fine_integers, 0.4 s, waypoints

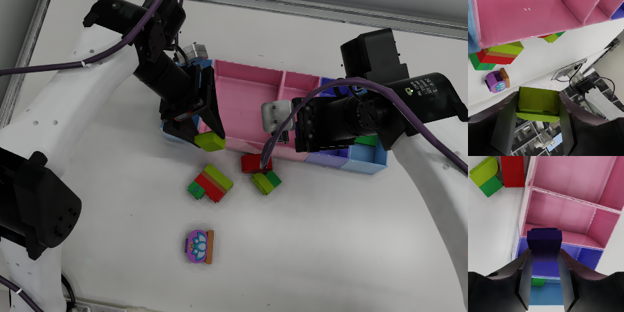R 410 -84 150, 7 48 -88, 94 26 22, 31. L 374 96 141, -17 -58 -79, 31 -80 52, 47. Camera 187 21 746, 25 4 -97, 17 -99 0
41018,-8383,14953,-16659,-22972,-6487,3088,37440,9606,14123,25003,3251,-3494,4657

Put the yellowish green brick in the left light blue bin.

45437,-13258,10725,-19541,-19452,-5588,0,43843,12562,13881,24963,-6961,1858,40
